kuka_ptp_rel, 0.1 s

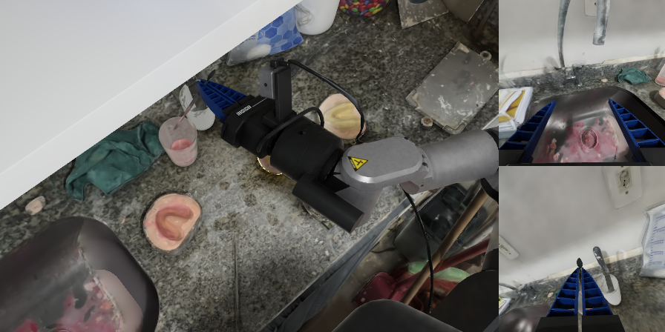R joints -37 -73 30 -138 1 58 12, 526 -190 406, 98 16 -8, 11 -90 -43, 4. L joints -4 17 39 -135 -123 -70 -67, 441 323 314, 94 -24 -25, -24 -97 1, 102. Camera 154 42 1093, 30 -26 -92, -66 -75 0

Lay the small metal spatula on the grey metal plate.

R: PTP_REL {A1 -2.56, A2 -4.55, A3 -0.95, A4 -0.72, A5 -9.27, A6 1.58, A7 -2.66}
R: GRIP(0.0)
